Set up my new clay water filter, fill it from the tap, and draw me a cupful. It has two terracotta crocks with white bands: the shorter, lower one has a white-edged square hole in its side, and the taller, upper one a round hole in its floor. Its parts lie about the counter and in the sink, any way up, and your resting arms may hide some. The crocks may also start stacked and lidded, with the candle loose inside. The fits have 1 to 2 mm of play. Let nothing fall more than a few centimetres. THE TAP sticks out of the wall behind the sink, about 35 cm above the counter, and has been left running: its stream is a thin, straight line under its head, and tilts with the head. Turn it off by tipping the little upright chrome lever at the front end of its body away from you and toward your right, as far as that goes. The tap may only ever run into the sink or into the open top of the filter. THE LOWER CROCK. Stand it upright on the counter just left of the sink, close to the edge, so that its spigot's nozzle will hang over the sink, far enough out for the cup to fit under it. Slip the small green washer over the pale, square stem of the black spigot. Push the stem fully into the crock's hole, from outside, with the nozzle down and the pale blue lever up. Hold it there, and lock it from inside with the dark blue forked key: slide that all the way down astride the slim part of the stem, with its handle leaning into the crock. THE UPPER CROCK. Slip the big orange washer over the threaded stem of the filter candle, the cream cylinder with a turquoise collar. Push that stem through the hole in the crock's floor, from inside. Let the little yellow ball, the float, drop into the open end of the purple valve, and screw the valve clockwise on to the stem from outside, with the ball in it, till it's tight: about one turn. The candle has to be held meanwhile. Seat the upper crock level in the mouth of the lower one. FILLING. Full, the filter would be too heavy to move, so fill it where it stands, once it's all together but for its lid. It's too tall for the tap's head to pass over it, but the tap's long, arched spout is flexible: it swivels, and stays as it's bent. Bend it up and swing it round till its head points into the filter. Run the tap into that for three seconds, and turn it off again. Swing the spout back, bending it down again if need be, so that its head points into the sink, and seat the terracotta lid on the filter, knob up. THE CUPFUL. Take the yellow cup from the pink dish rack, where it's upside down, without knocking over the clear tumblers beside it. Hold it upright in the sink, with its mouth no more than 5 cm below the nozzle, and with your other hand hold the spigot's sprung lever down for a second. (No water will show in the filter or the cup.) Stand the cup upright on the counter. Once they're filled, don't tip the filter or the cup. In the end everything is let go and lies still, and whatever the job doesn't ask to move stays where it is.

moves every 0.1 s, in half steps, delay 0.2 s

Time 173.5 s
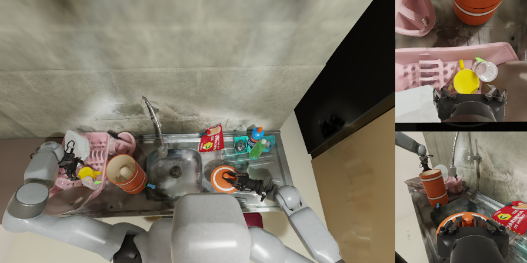C562 R535746318420546539549513586030e632694207 L335783333501600498505498400089e371659266

R360456489504468505490 L498498503
R360458484504470505490 L498498503
R359458479504472505490 L498498503
R361460475504474505490
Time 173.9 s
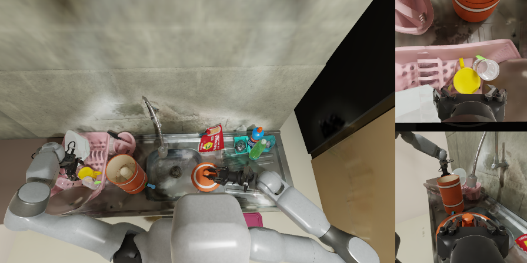C562 R509738318413543523531513594030e640696238 L334784333500600498504498400089e371660267

R361460471507476504490
R363460472507480504490
R363462472506480506490
R359462474508482507490
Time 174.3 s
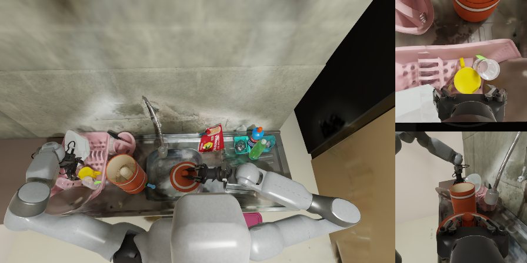C562 R483731315409540512518511598030e635696271 L334784333500600499504499400089e371660267

R360466484508484507490
R359468486506484506490
R360476505507488504490
R360480512507490504490
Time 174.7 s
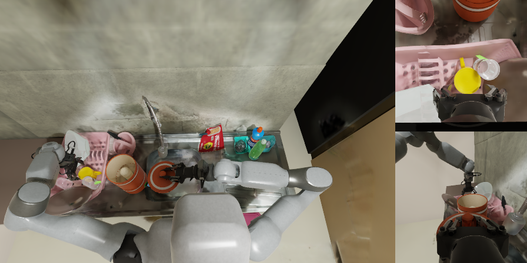C562 R457725313407536505508507599030e618694301 L334784333500600499504499400089e371660267

R361488522505492503490
R362494525505494503490
R362504529503494502490
R364512529
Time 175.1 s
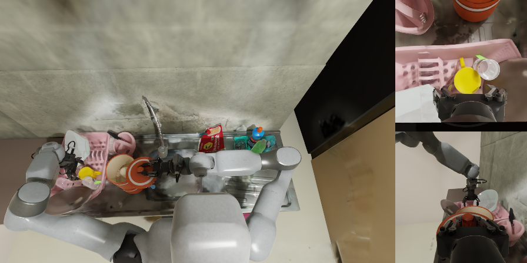C562 R431722318406535502504503600030e594693321 L334784333500600499504499400089e371660267

R383524528502498501490
R402530521
R445528507
R478522498
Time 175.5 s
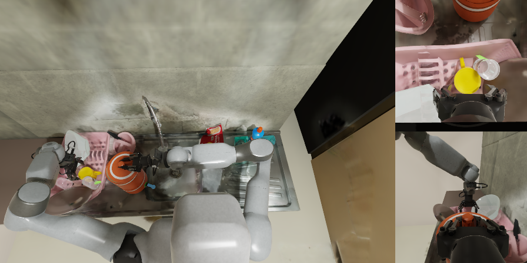C562 R407726325406534502502501600030e571694330 L334784333500600499504499400089e371660267

R496510500
hold
R497496501
R497494501
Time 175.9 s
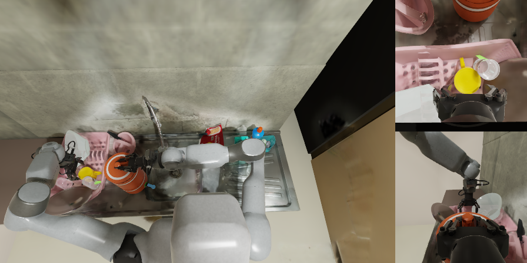C562 R403730325406534501501501600030e565696331 L334784333500600499504499400089e371660267

R497494501
R497496501
R497496501
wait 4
R500502500
R502506501
R502510501
R502514501
R501514503
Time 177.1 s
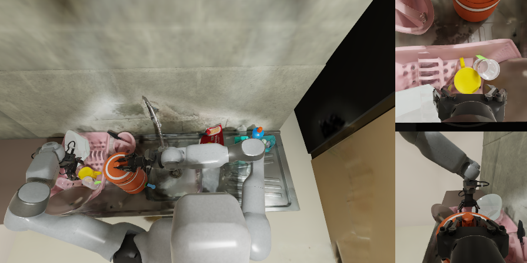C562 R402730325406533501501501600030e565697331 L334784333500600499504499400089e371660267

R501514503
R502514501
R501514498
R501514498
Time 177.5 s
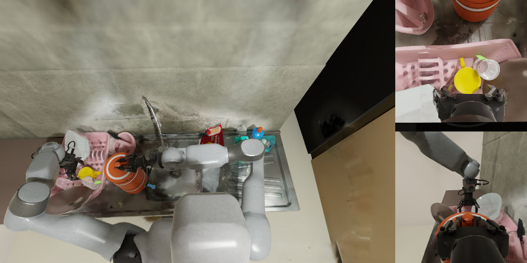C562 R402732326406533501501501600030e565698331 L334784333500600499504499400089e371660267

R500512500
R502512501
R502514501
R502514501e501518498
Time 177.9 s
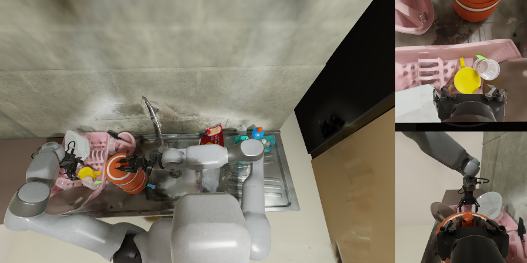C562 R402733326406534501501501600030e565699331 L334784333500600499504499400089e371660267

R502512501e501520498
R502510501
R502510501
R502510501
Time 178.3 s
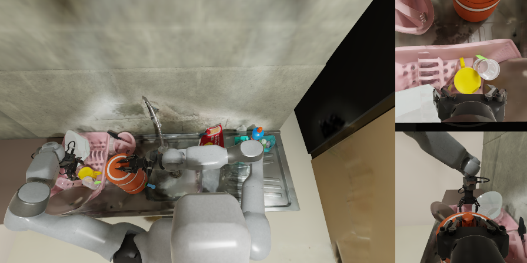C562 R402734325406533501501501600030e565701331 L334784333500600499504499400089e371660267

R502510501
R502510501
R503510499
R503510499
R502508501
R500500500
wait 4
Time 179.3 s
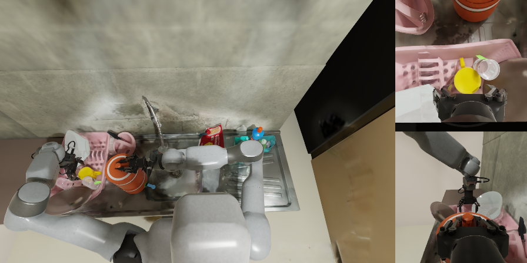C562 R402735326406533501501501600030e565701331 L334784333500600499504499400089e371660267

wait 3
R500500500499500502526 L500508500500506500500
R500500500499500502526 L502516501500512500500
R500500500501500503521 L505536499500526500500
R500496500501500503506 L505550499500540500500
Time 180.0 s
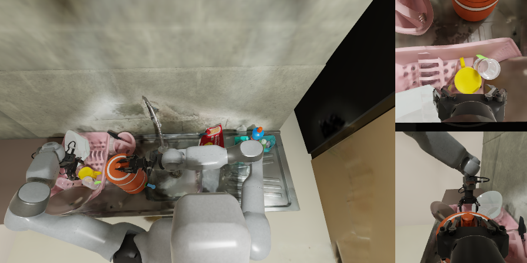C562 R402735325406534501501501600042e565701331 L334785333499600499501499400089e371661267

R516492500 L508552495498528499500
R533486499 L505548496498512499500
R541482501 L501532498
R543480502 L501520498e492518498
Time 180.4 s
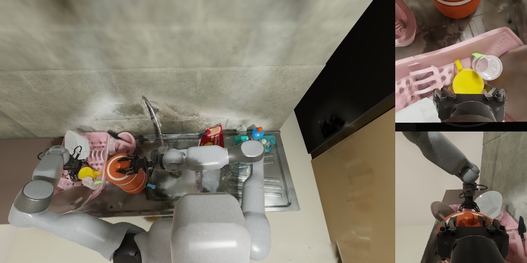C562 R404735325406533501501501600055e567701330 L334794334499600499481499402089e370664269

R527486502 L500508500499500502477e492512493
R510490503 L500504500500500500477
R500494500 L501502498500500500484
R498494499 L501502498500500500491
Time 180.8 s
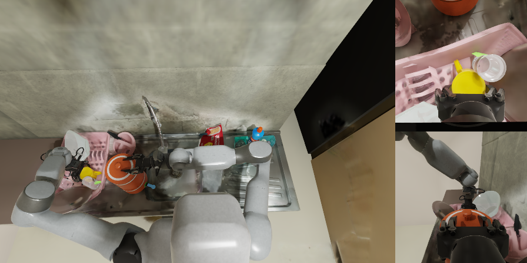C562 R410733326406533501502501600055e573700329 L334797334499600499480499402080e369667270

R498496499 L501502498500500500491
R500496500 L501502498500500500490
R500496500
hold
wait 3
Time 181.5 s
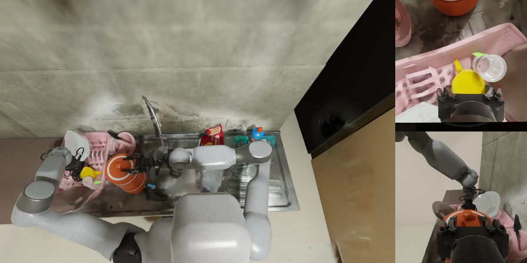C562 R410732326405533501501501600055e574700329 L334797334499600499480499402077e369667269

R515500495506498501500 L501494498
R528500491512498503500 L500484500
R565510485526496506500 L496462502
R594516479541496510500 L497444505
R616534478545496511493 L497430510
R618542477546496509493 L497426510
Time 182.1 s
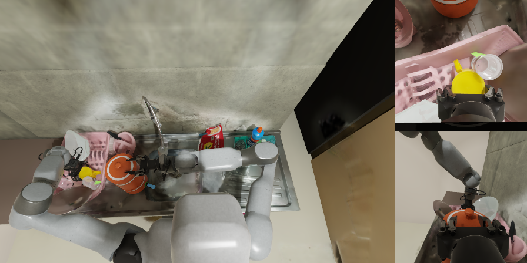C562 R418731323404527503499485599055e582699326 L334793333499600499480499402077e369665268

R616552481543498507491 L502424513502502504490e498478464
R610550479542498508495 L510424515506502506490e496478456
R606552482540500507494 L546426520518508513490
R604552483538500506500 L570426519526514523490
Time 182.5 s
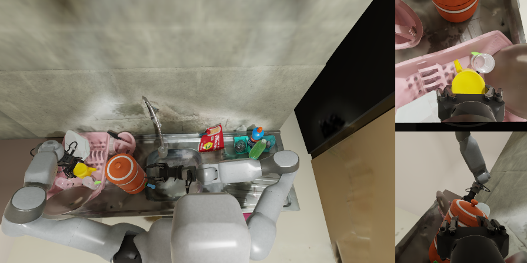C562 R440737318402517507497451587047e603700315 L334779335497600500479499402077e370659261

R599548482536500505495 L601442495529520522490
R598548484536502505500 L604456471528522524490
R594550484536502505495e566520413 L601484432525524520490
R593556485536502505500 L596500408522526518490
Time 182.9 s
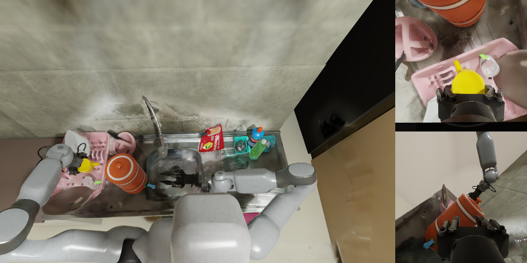C562 R459745313401508508499426567041e619703301 L346765337482596520470514406077e372650244

R586564488537502504500 L580524385518526513490
R580574487538502502500 L569536380515526509490
R558582477537500504500 L566550378512526503490
R539590465535498504500 L571552384513528498490
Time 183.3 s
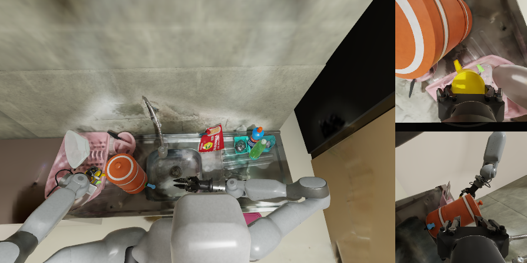C562 R475754309400500508503409541037e628707288 L362765321475588541450524417077e381639224

R519574467524498503500 L581550395512530491490
R509554473513498501500 L592546404509530485490
R502526485506498501500 L601530420510532480490
R501514494 L608520429510536476490
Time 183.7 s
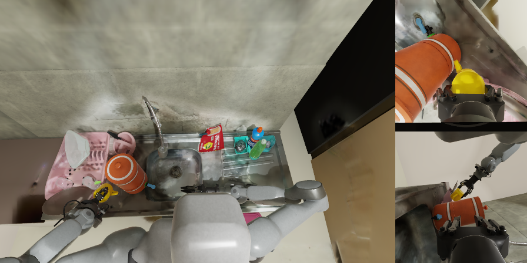C562 R483767304400496506506402519037e628712286 L378774301489583555433535434077e388633217

R498504499 L612508453509536473490
L615502471509534473490
L619492503513536470490e466526526
L618488524517534468490e452542530
